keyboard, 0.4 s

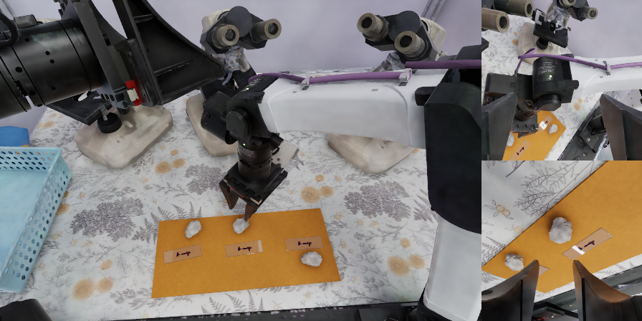R -3 502 269, 0 100 0, 78 0 -63, 38. L -58 173 261, 77 10 63, 59 -49 -64, 87. Camera 571, -1 79 61, 100 1 0

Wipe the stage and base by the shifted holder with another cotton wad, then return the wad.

R> d1 f20 e1 z13
